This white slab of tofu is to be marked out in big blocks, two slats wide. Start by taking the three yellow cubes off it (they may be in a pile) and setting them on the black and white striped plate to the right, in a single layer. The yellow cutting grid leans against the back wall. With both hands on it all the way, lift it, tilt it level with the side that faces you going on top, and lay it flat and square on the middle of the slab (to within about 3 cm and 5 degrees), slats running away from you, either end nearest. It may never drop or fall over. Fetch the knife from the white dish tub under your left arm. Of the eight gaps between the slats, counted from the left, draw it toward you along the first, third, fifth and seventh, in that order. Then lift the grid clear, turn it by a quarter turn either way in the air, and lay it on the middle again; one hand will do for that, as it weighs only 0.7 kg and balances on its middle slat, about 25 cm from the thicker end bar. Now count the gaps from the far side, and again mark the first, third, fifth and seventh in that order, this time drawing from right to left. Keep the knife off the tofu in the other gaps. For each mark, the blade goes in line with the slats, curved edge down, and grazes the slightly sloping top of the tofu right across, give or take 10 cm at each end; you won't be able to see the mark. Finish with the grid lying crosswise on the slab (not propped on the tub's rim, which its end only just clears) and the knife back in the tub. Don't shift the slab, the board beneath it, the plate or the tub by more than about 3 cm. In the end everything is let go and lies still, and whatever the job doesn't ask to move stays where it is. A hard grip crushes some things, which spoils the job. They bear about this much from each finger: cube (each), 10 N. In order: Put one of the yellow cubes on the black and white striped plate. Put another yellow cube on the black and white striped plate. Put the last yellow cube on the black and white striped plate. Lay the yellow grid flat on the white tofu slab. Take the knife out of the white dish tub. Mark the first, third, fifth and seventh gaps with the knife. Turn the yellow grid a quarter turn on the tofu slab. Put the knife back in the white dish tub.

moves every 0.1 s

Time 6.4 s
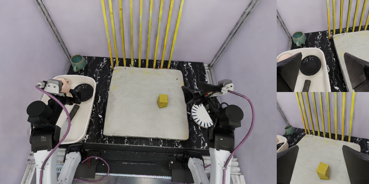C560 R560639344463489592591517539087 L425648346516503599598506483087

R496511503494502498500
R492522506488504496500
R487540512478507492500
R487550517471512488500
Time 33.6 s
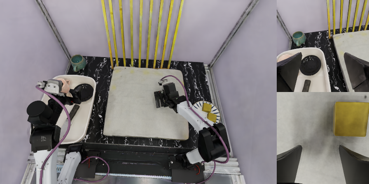C560 R542723362484581557596501527073 L425648346516503599598506483087

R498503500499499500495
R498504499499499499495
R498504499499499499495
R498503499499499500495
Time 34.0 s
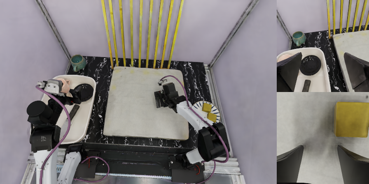C560 R542724362484581556596500527067 L425648346516503599598506483087

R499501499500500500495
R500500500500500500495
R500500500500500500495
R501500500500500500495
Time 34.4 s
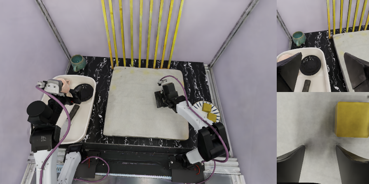C560 R541724362484581556596500527060 L425648346516503599598506483087

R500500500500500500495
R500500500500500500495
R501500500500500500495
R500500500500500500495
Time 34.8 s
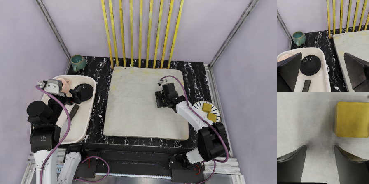C560 R541724362484581556596500527054 L425648346516503599598506483087

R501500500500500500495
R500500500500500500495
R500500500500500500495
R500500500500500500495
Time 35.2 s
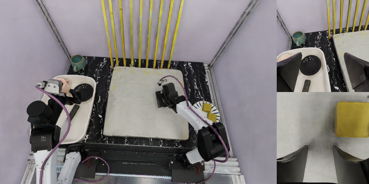C560 R541724362484581556596500527048 L425648346516503599598506483087

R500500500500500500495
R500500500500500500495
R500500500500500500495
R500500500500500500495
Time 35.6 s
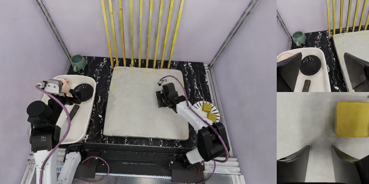C560 R541724362484581556596500527042 L425648346516503599598506483087

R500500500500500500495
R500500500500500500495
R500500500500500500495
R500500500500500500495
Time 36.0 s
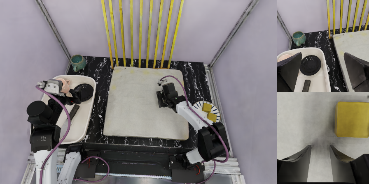C560 R541724362484581556596500527036 L425648346516503599598506483087

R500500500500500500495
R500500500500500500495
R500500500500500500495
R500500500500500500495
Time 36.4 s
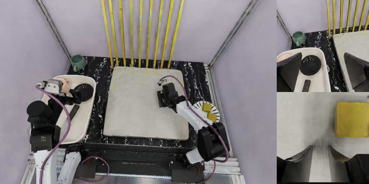C560 R541724362484581556596500527030 L425648346516503599598506483087

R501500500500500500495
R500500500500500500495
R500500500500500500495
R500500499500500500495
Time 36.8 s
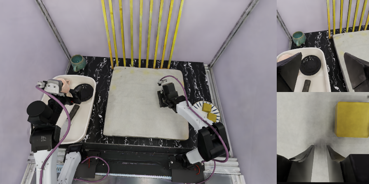C560 R541724362484581556596500527023 L425648346516503599598506483087

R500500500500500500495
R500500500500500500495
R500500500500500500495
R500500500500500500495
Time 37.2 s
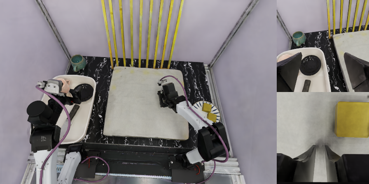C560 R541724362484581556596500527017 L425648346516503599598506483087

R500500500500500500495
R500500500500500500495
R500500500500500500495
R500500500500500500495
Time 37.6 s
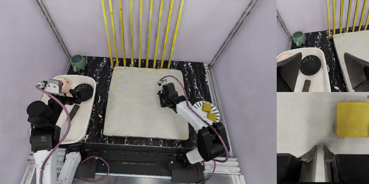C560 R541724362484581556596500527010 L425648346516503599598506483087

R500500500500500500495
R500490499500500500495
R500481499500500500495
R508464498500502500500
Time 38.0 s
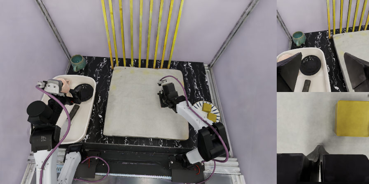C560 R542724362484582555596500527000 L425648346516503599598506483087

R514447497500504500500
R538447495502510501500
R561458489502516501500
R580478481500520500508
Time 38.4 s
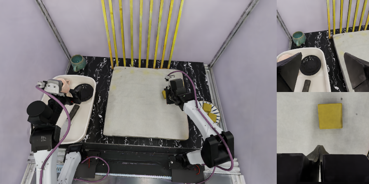C560 R552710362489579560599501516000 L425648346516503599598506483087

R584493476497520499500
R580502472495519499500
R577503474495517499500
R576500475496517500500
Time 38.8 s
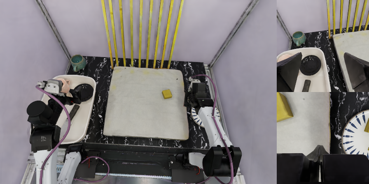C560 R580710355506580560600500490000 L425648346516503599598506483087

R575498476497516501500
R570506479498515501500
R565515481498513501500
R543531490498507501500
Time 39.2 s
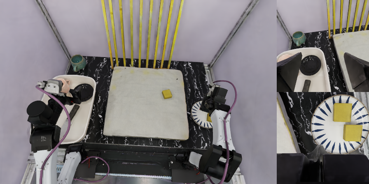C560 R604712348519581555595499468000 L425648346516503599598506483087

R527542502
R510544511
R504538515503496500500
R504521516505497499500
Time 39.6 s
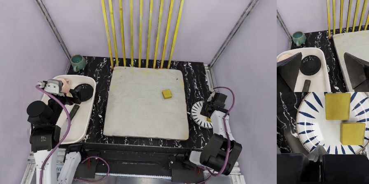C560 R608726346519585550594499466000 L425648346516503599598506483087

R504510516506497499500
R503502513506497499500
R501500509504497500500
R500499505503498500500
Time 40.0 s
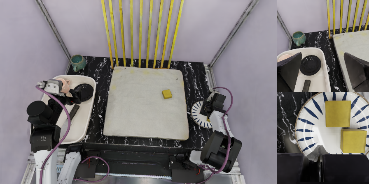C560 R609729349520582554594499466000 L425648346516503599598506483087

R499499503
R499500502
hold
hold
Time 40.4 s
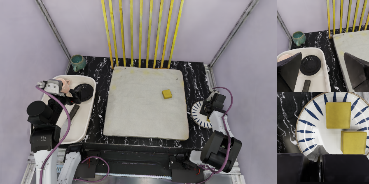C560 R609729350520581555594500467000 L425648346516503599598506483087

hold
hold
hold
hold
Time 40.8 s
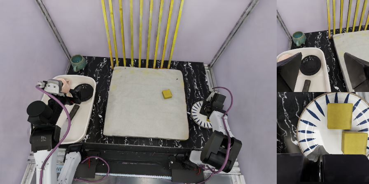C560 R609729350519581556595500468000 L425648346516503599598506483087

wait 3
R498489500499500500514
R495479501499500500509
R491457502500500500525
R487435505501500500517
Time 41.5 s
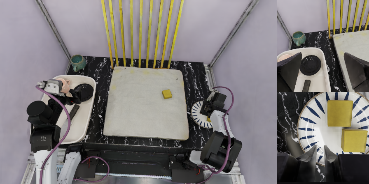C560 R608726350518582554595500469020 L425648346516503599598506483087

R469425513502495499533
R451429516501491500520
R431458518498485501524
R423481518495481501511
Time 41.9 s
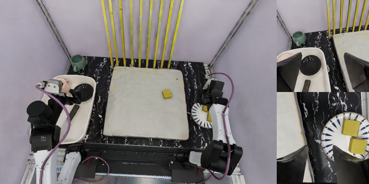C560 R593706359510578561599500484052 L425648346516503599598506483087

R421496521494480501518
R422500526495479500511
R427495529498481499516
R431490530500482499509
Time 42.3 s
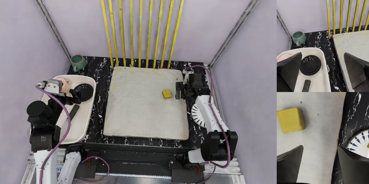C560 R568708368493582557599501510071 L425648346516503599598506483087

R443491526501485499511
R453494523501487499506
R471502513501492500505
R483505509502495500500
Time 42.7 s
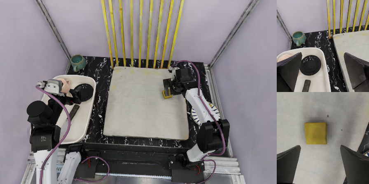C560 R555710374486583555597501523079 L425648346516503599598506483087

R492501506503498500500
R494498505503499500500
R495499502
R496499501
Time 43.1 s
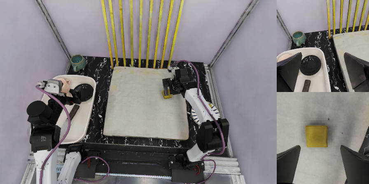C560 R554710376486581557597501523080 L425648346516503599598506483087

R497499501
R497500501
R497500500
R497500500
R497500500
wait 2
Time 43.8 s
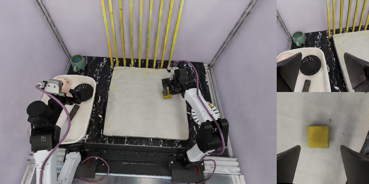C560 R553710376485581557597501524080 L425648346516503599598506483087

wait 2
R499508502
R498515504
R497525506500500500495
R496531506499501500495
R496531507500501500495
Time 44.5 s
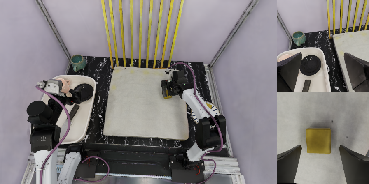C560 R552717377485582555597501525076 L425648346516503599598506483087

R496527509
R497518508503501501495
R498511508503502501500
R499504506503502501500
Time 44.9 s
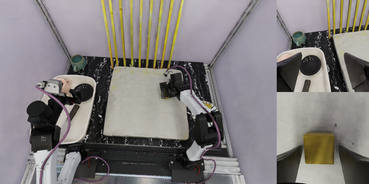C560 R551724378485582555597501526071 L425648346516503599598506483087

R499501505
R500501502501502500495
R501502500500502500495
R502502499499502500495
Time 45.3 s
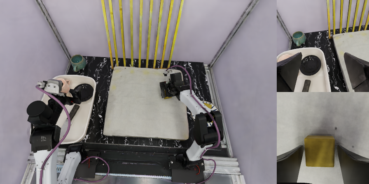C560 R551724379484581557597501526067 L425648346516503599598506483087

R502502499499502500495
R502502499499502500495
R502502499499502499495
R502501499500501499495
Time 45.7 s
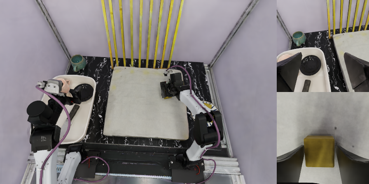C560 R551724379485581557597501524061 L425648346516503599598506483087

R502501499500501499495
R500501499500500500495
R500499500500500500495
R499498501500499500495
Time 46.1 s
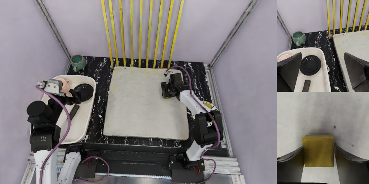C560 R551725379486581556597500524055 L425648346516503599598506483087

R499498501500499500495
R499498501500499500495
R500498501500500500495
R500498501500500500495
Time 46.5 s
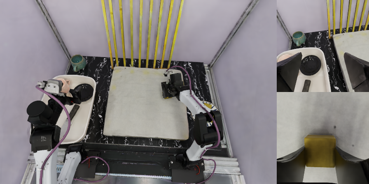C560 R551725379486581556597500524049 L425648346516503599598506483087

R500498501500500500495
R500498501500500500495
R500498501500500500495
R500488500500500500508
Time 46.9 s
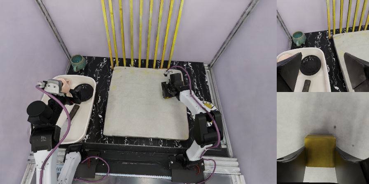C560 R551725379486582556597500524048 L425648346516503599598506483087

R500477500
R509460495501502500500
R519447491502505501500
R543454477502512501500
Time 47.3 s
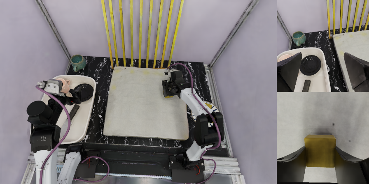C560 R553718377487583555597500523048 L425648346516503599598506483087

R565463466503518501500
R580476459503523501500
R584492451500524500500
R581501450498524500500
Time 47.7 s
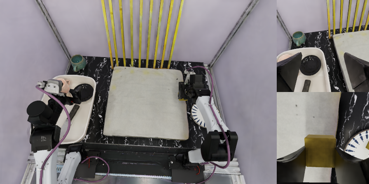C560 R576709366499581559600501500048 L425648346516503599598506483087

R578503452498523500500
R577505454499522500500
R574507456500520500500
R556526469500514500500
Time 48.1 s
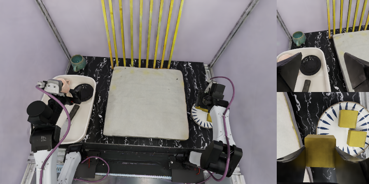C560 R602711351516582555596500472048 L425648346516503599598506483087

R537543483500508500500
R516549499
R506545511504497500500
R505529515506497499500
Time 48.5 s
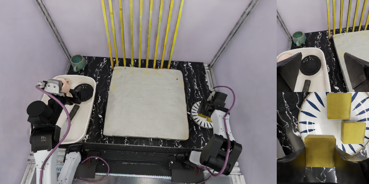C560 R607726346518585549594500467048 L425648346516503599598506483087

R506517516508497498500
R506506513507498498500
R504502510506498498500
R503501505504499499500
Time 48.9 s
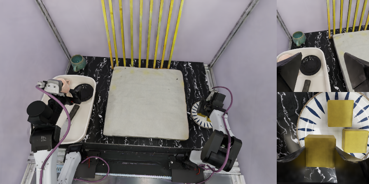C560 R608729350518583553595500467048 L425648346516503599598506483087

R502501502504499499500
R501502501503499500500
R501502500
hold
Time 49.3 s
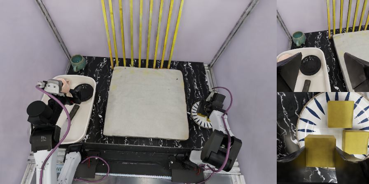C560 R608730350518582554595500468048 L425648346516503599598506483087

R501499501
R500497502
R499497501
R500497500
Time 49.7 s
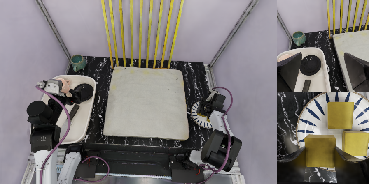C560 R609730350518582555595501468048 L425648346516503599598506483087

R500498500
R500498500
hold
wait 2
R500508499
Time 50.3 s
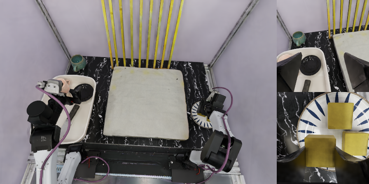C560 R609730350518581555595501468048 L425648346516503599598506483087

R500516500
R500524500
R501528501
R502525503
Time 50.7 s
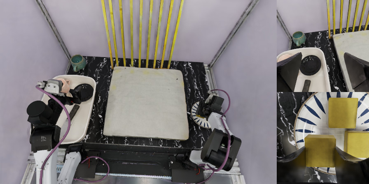C560 R608734349518581555595501468048 L425648346516503599598506483087

R502521504
R502512505
R502507504
R501506502500500499515
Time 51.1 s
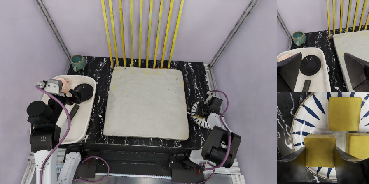C560 R608738350518581556595500468049 L425648346516503599598506483087

R500507501499500500515
R500507499498500500512
R500508498
R499508497497500500500
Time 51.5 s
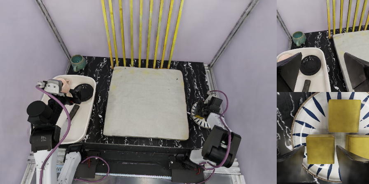C560 R609738350519580557595500468062 L425648346516503599598506483087

R499506498
R499493498
R499480498
R499459495
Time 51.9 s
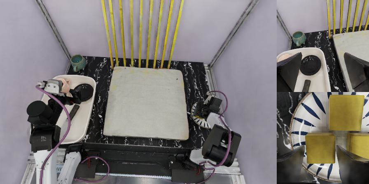C560 R608739349517582554595501468062 L425648346516503599598506483087

R499438495
R493417491
R485412480
R470421485504498501500
